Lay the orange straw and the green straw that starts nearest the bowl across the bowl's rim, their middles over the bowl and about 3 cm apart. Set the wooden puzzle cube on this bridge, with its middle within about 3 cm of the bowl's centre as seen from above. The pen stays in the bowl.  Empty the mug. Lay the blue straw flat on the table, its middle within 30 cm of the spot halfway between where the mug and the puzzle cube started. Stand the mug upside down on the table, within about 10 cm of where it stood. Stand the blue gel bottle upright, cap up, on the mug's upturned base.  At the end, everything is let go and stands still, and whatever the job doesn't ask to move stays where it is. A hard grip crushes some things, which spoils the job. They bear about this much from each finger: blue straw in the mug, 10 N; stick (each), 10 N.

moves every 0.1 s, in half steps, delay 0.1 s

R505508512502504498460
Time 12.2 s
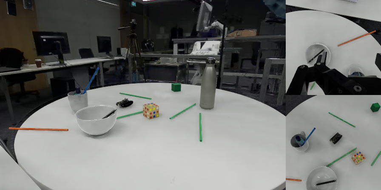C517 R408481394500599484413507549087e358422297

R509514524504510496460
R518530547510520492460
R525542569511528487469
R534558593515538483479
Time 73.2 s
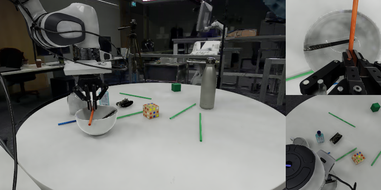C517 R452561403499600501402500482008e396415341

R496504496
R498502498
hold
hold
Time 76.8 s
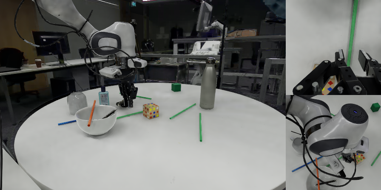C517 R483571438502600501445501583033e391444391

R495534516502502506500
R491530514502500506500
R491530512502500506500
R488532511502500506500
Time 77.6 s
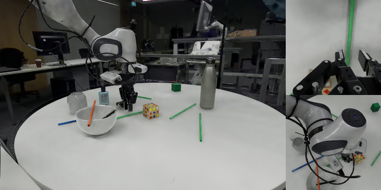C517 R483577440501600501446499584033e393448393

hold
R498496500
R496496500
R496496498
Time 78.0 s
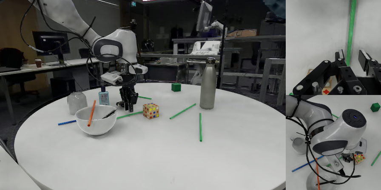C517 R483577440501600501445499584033e393449394

R496496498
R496496498
R496496498
R496496498
R496496498
R498496498
R498496498
R498496498
R498496498
R498496498
hold
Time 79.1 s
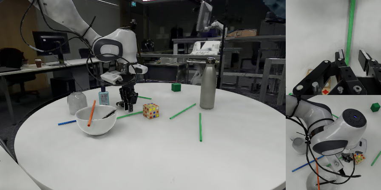C517 R483577441500600501445499584033e393449394

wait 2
R498502496
R498502496
R498508496
R496512496
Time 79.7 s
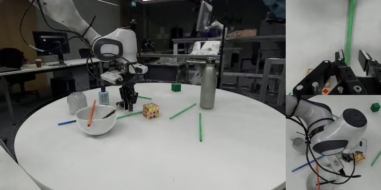C517 R483577441500600502445499584033e393448394

R496512498
R496516500
R496522502
R496520502
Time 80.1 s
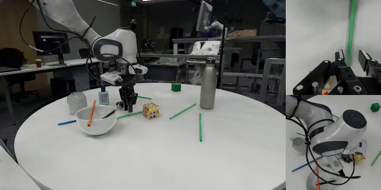C517 R482577440499600501445499584033e393448394

R500524504
R504526504
R506524504
R510528504
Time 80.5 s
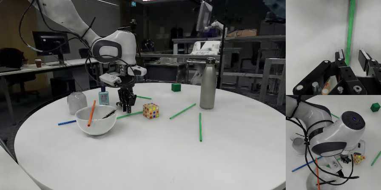C517 R480579439498600501445498584033e393448394

R512530503
R514528505
R514524505
R516522507
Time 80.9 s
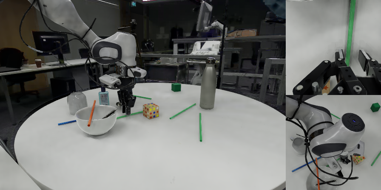C517 R480580439497600501445498584033e394449394

R516518507
R516518507
R518518507500500494500
R514516507
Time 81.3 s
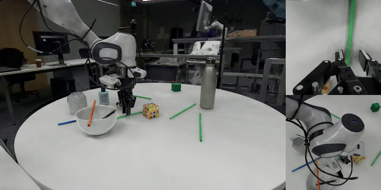C517 R480581439498600501445498584033e394449394

R512512507
R510506508
R506502508
R504498504
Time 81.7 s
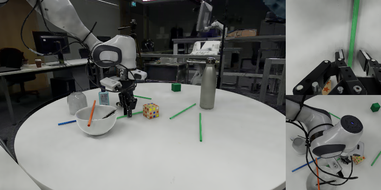C517 R482583440500600501445499584033e394451395

hold
hold
hold
R496500500
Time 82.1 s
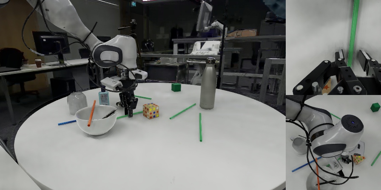C517 R482583440500600501445499584033e395451395

R496500500
R496500500
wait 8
R498498498500502500474
R498496498500502500474
R498496498500500500478
R496496498500500502487
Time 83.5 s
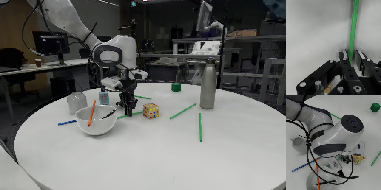C517 R482583440500600501445499584015e395451395

R496496498
R496496498
R496496498
R496496498
R496496498
R498496498
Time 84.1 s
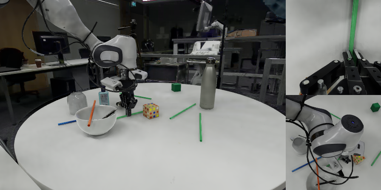C517 R482583440500600501445499584007e395451395

hold
hold
hold
hold
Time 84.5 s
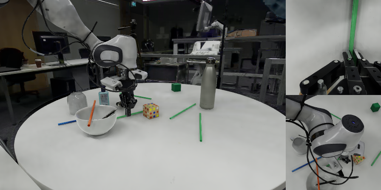C517 R482582440499600501446498584007e395451395

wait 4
R498494510
R499488522
R500470536
R500454548
R500426538
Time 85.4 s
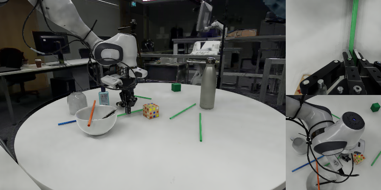C517 R482580443499600502445498584007e395450395

R499402524
R496376510
R492360502500500498500
R479364483500486498500
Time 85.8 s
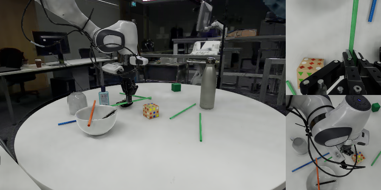C517 R483566446499600501445499583007e393445391

R466374465500472500500
R447416434500452502500
R434450413500434502500
R423488395502420502500
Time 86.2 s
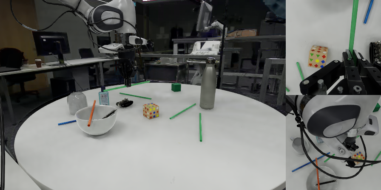C517 R482547441500600500433500574007e391433381

R419508389504412502500
R417520390506408500500
R417522392508404500500
R419520397510406502500
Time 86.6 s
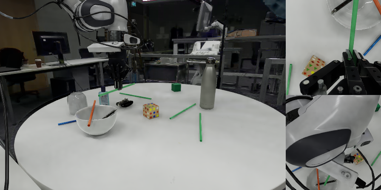C517 R474547426499600497411501545007e390424368

R420516405512410503500
R429520425514422503500
R435526443516434505500
R451534472516454503500
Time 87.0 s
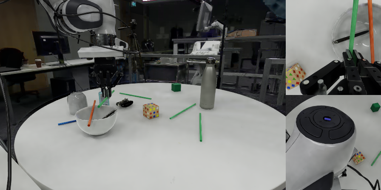C517 R464551407500600494400499498007e394416347

R470540491514472501500
R488530505510484498500
R501520512506492496500
R511510514504496492500
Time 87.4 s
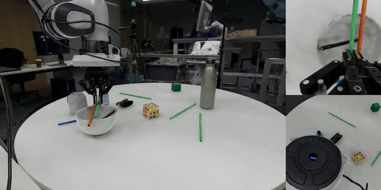C517 R458556403495600499402495483007e397415340

R517506511504498492500
R517506511504498492500
R516506509502498492500
R512506505502498494500
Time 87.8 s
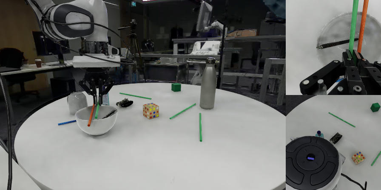C517 R458556404497600500402497482007e397415341

R508506504
R504504502
hold
hold
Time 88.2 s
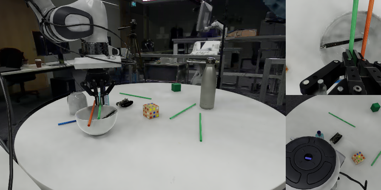C517 R459557404499600500402499481007e396415343

hold
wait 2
R498504502
R498510502
R500516500
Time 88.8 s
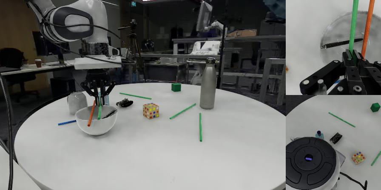C517 R459557404499600501402499481007e396415344

R500520500
R500524500
R500526500
R502520498
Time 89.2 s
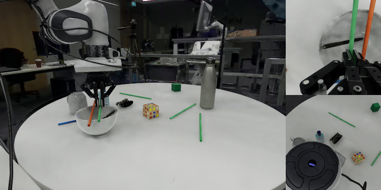C517 R459559405498600502402498482007e394416347

R506514496
R506508496
R506504498
R504502498
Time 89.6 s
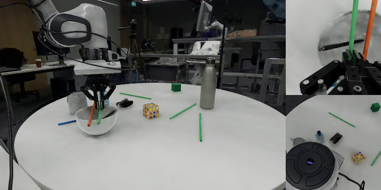C517 R459561404499600501402499481007e393417351

R504502500
hold
hold
hold
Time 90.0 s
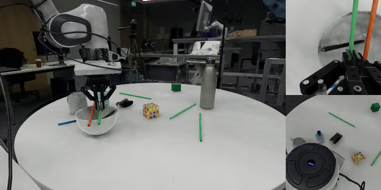C517 R459561404499600501402499481007e393417351

hold
hold
hold
hold
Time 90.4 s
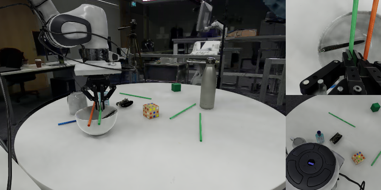C517 R459561404499600501402499481007e393417351

R502498500500500500511
R500498500500500500511
R500498500500500500508
hold
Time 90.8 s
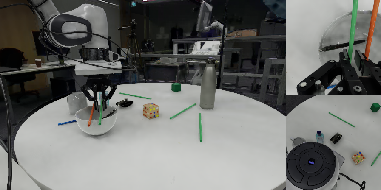C517 R460561405499600501402499481018e393417352

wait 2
R498488498
R498478498
R496462500
R490448502
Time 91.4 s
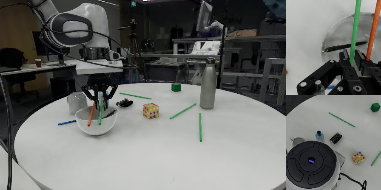C517 R461560404501600499402501480018e393416350

R493444512502502508540
R497444520504500510540
R524464537502494510540
R548486548500488506540
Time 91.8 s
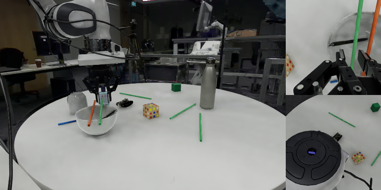C517 R463553406501600501402501479035e396415344

R579508565496480504540
R607526573490474498535
R624542579486472497526
R628550582484470499518
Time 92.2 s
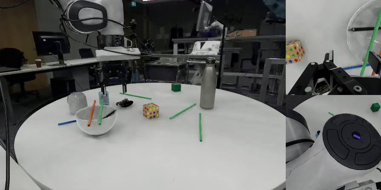C517 R474551415499600506404501471071e394420357

R630552584486470501508
R630548588490470502500
R622542587494474504500
R610536581496476504500
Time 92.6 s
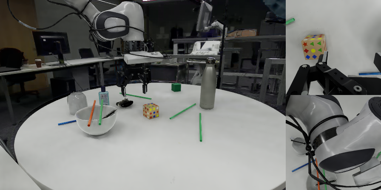C517 R493557427501600501409501458084e400433378

R587528568496480504500
R565522557498484504500
R538514540498490506500
R517508527498494506500
